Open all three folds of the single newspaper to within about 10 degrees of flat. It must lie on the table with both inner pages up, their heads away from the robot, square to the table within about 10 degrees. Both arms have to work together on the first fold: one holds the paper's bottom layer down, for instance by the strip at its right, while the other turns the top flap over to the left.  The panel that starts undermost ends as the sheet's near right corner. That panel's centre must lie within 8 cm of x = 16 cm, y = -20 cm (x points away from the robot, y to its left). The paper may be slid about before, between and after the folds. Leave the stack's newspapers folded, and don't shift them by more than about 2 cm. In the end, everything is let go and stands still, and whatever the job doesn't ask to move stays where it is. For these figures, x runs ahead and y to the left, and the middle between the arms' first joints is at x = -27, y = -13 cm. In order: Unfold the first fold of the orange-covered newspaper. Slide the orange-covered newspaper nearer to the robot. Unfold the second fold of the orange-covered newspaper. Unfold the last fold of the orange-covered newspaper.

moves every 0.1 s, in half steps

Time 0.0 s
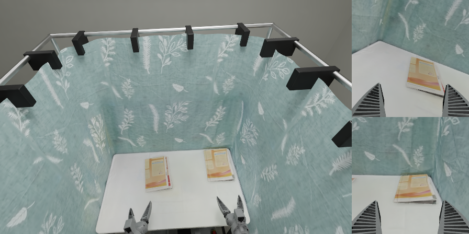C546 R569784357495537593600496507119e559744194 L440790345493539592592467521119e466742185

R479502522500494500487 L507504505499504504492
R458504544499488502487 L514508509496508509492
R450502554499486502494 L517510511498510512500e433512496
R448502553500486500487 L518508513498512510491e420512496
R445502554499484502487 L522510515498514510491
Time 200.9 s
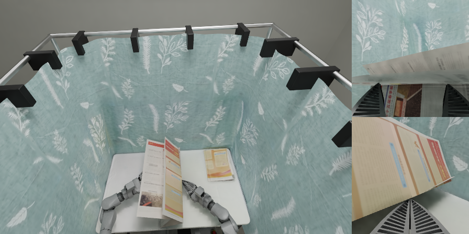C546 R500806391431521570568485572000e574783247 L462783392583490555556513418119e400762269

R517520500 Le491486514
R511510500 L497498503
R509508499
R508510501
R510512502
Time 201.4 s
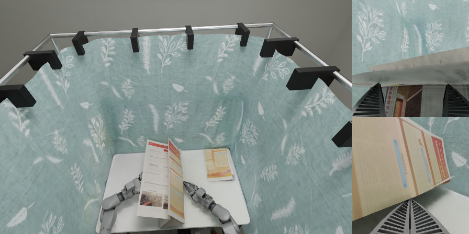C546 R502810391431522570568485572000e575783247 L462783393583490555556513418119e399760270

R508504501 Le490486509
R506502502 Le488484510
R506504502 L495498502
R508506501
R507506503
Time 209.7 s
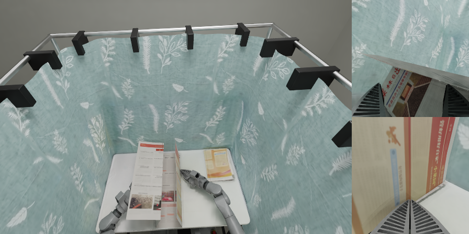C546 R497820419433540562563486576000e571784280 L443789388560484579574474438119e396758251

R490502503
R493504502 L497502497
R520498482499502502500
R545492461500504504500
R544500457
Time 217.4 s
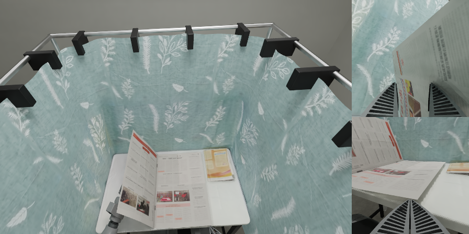C546 R542821324452524584587499550000e570744194 L424774380531470590589477462061e400758233

R492498486
R492498486
R492498488
R492498493
R491498495
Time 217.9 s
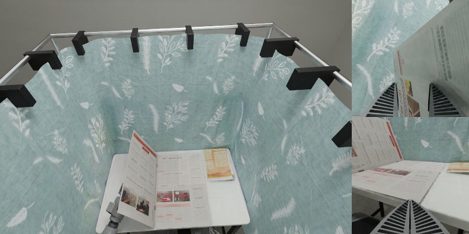C546 R542821322452524584587499550000e569743193 L424774380531470590589477462061e400758233

R493498497
R493498497
R493498497
R492498499
R493500497
R496500499
hold
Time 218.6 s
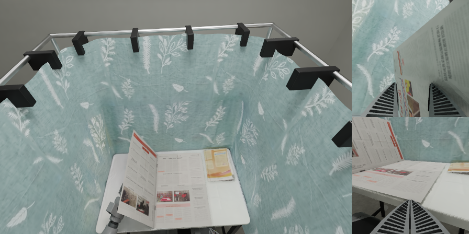C546 R541821322452524584586499550000e569742193 L424774380531470590589477462061e400758233

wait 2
R478480507495498496500
R457460512489496494500
R447468516487498495500
R442488519488498493500
R444492524489500494500
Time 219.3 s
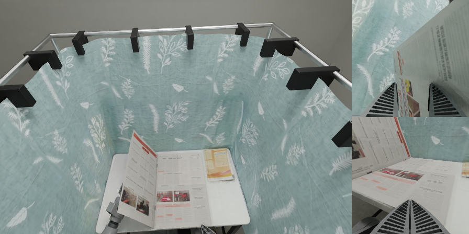C546 R527815326449533580584499554000e566736190 L424774380531470590589477462061e400758233

R445494526489500494500
R444496528489500494500
R444496535491500495500
R471496525
R472496524495500496500
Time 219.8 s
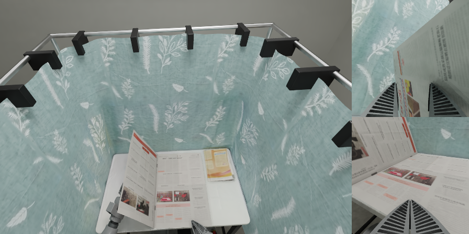C546 R513814331449541576583499556000e561737191 L424774380531470590589477462061e400758233

R450500526493500495500
R442496534493500495500
R471498525
R471500525497502497500
R448508525495500496500
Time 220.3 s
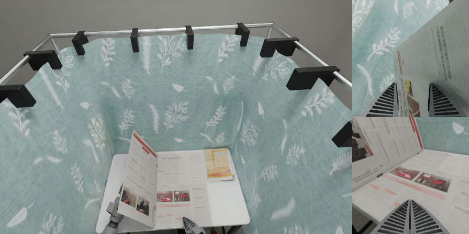C546 R499814336449546573582499557000e556742193 L424774380531470590589477462061e400758233

R470504523
R473512522497500497500
R480514514e499524515 Le500500500
R496504511e518520509 Le500500500
R477512510496500499500
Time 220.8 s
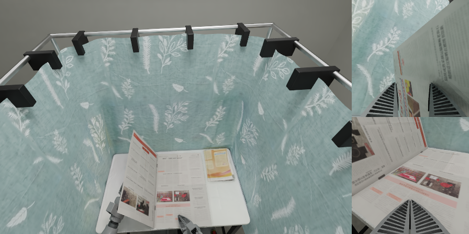C546 R493816339450549571581499558000e555748197 L424774380531470590589477462061e400758232

R477510510e505524515 Le500500500
R491514512 L501500470501500503500
R496510505e516516508 L501500470e501492479
R499504502e525516507 L502506484e500496487
R497510503 L500504466
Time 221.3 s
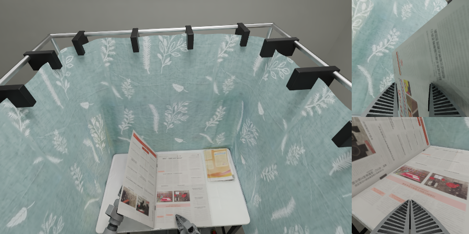C546 R490819340450550571581499558000e557752200 L424774376531470590590479461061e400757230

R496508505e514514508 L499502468e502490477
R494510504 L500506466
R497514503 L496504447501498503500
R499510502e511510506 L497506458e504490472
R500506504 L496510454499500504500
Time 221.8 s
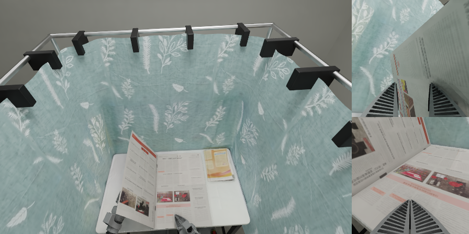C546 R488821341450550571581499558000e559754201 L423774366531469590590480462061e401754223

R499510502 L496506447
R500508500 L492512437499496504500
R502504501 L490512430500494506500
R502504501 L494514438500496506500
R506504502 L492516437497494507496
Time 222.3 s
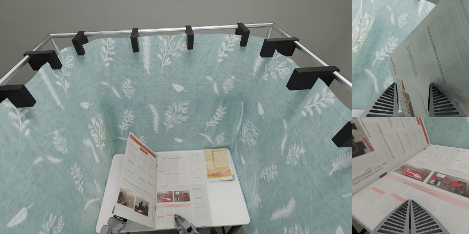C546 R488821341450549571581499558000e560755202 L420775351530470591592485465060e404749214

R510504502 L487518431495488509500
R512504502 L490516436493488508500
R514504503 L485522439490486509494
R514504503 L480526435487482512494
R514504503 L483524444488484510500
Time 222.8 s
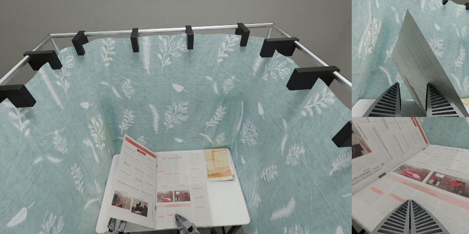C546 R489821341450549571581499558000e560755202 L416780336520479596597491478051e408742201

R510504502 L482532457486486508487
R506504500 L478538468484484509487
R506504500 L478536474483486506495
R506504500 L489524483489492502500
R506504500 L493522489490496503483
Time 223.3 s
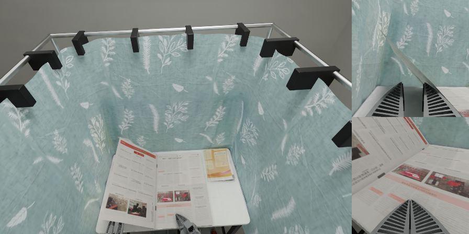C546 R490821342450549571581499558000e560755202 L411786330510490599599494489037e412736195

R504504500 L493524491490494505483
R503504499 L493524491490494503493
R503504499 L494520493491496501500
R503504499 L496518494492498503500
R503504499 L498516495493498502500
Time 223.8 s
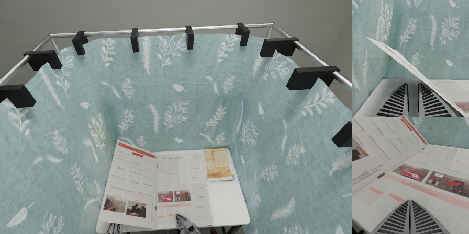C546 R490821342450549571581500558000e560755202 L408791329506497600600496494019e413734192

L498514495493496502500
L500514496493498502500
L498514495495498502500
L498510495
L499506497
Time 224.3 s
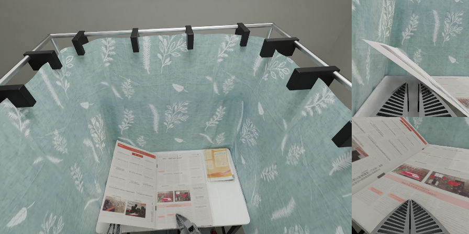C546 R490821342450549571582500558000e560755202 L408793328504500600600496496019e414733191

L501506498
L501506498
L501504498
L503504499
hold
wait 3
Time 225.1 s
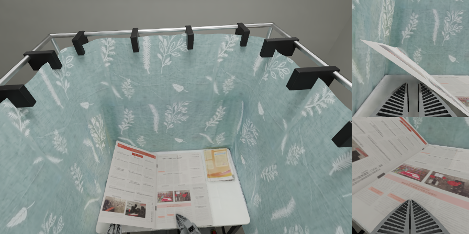C546 R490821342450549571582500558000e560755202 L408794328504501600600497496019e414732191

L492530493485494501489
L484558485471490504489
L492544486480494503500
L494548487480494501495
L485562488474490501495
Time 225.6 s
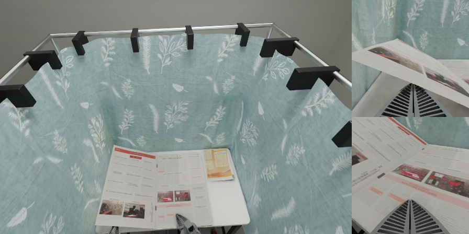C546 R490821342450549571582500558000e560755202 L404806326496519598600499504000e414727189

L493542491483494500500
L498532495487494500500
L491542496485490499500
L493550495482490497500
L495550496482492497500
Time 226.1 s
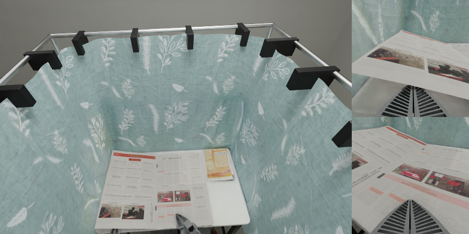C546 R490821342450549571582500558000e560755202 L401817324488534593599500513000e414724188

L501542492486496497500e505504498
L505534487491498496500e508504497
L503516480
L504508472
L505504463
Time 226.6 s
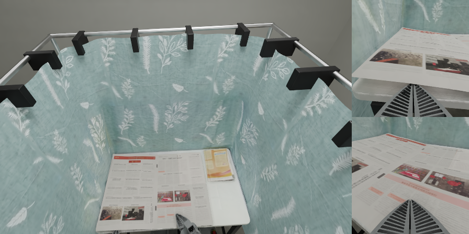C546 R490821342450549571582500558000e560755202 L401822320487539591599499514000e415724187

L506502468
L505502474
L504502484
L503500486
L505500487
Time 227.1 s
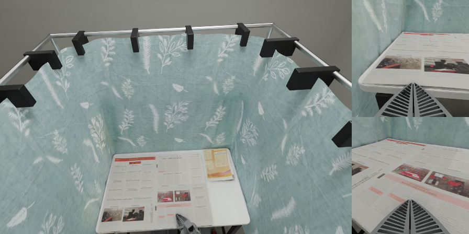C546 R490821342450549571582500558000e560755202 L401823314487539591599499514000e417722186

L505502487
L505500487
L505500487
L505500487e516498491
L504500489e516498491
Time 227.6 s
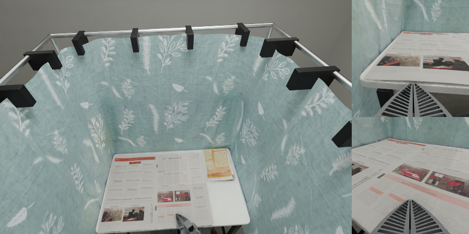C546 R490821342450549571582500558000e560755202 L402823311487539591599499514000e419721184

L500500496
hold
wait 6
R503480499 L506472500504502501520
R503458497504500501500 L513444500508506501520
R512438496509500505522 L519438501508506501534
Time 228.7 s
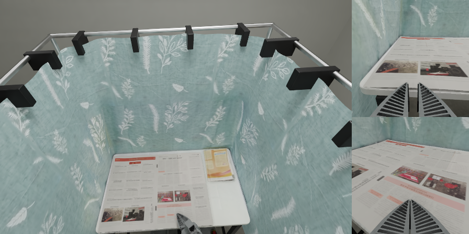C546 R492817341450549572582499557003e561753200 L404816311490536593599500511023e420718183

R528432493511500506522 L517444500508504501523
R539438493509500505540 L519450501509504499531e525484484
R537446493508500507528 L520454503509504499523e530490483
R543448493508502507539 L518460504508504501532
R548450492508502507528 L519462505508504501523
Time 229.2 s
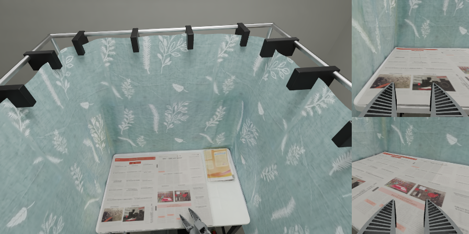C546 R505804341450541576583499556062e567745194 L409805312493529595600499507073e425714180

R550454491509502505539 L521466506506504500531
R547460490509500505528 L519472505506504500523e526498488
R535468492507500505515 L516478504504502500511e530504488
R528476493505500504528 L507482505504500500523
R523480496505500504526 L509486505502500501522
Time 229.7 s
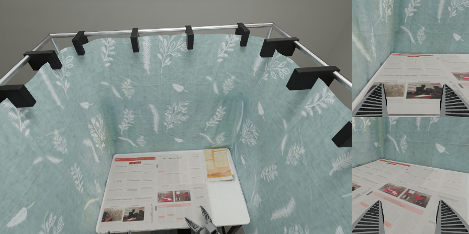C546 R516797339450536579584499554112e571738191 L413799313496525597600499505113e429714179

R518482496505502504514 L507488505502500501511
R516486497 L506492502
R514488497 L506496500503502499500e521508495
R509488499 L506496500e524510492
R508486501 L499496502
